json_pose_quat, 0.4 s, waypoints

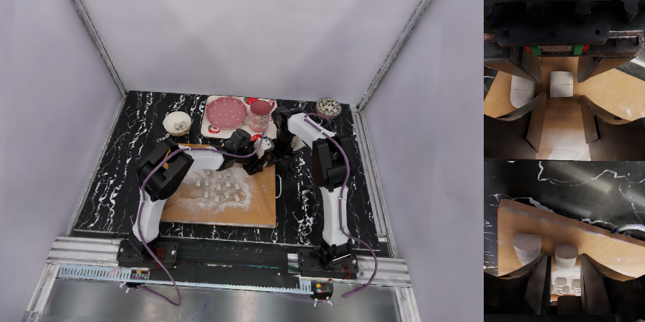R 375 -101 42, -6 13 -99, -91 -41 0, 44. L 356 -69 38, 30 -75 -60, -92 -38 2, 44. Camera -162 1 934, 51 0 -86, 4 -100 2
{"right": {"position": [0.375, -0.101, 0.042], "rotation": [0.040, -0.837, 0.541, 0.063], "gripper": 0.044}, "left": {"position": [0.356, -0.069, 0.038], "rotation": [0.257, 0.746, -0.492, 0.368], "gripper": 0.044}}

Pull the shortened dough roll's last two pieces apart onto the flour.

{"right": {"position": [0.372, -0.101, 0.032], "rotation": [0.034, -0.834, 0.547, 0.066]}, "left": {"position": [0.358, -0.073, 0.041], "rotation": [0.255, 0.742, -0.486, 0.384]}}
